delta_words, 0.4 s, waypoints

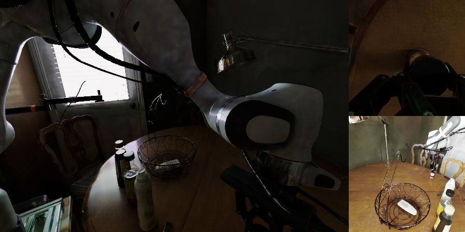R 171 370 228, -17 98 -11, -54 0 84, 49. Camera 466, -1 27 96, 100 5 0

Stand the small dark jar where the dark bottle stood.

R down 1 near 1 tipaway 0 close 40
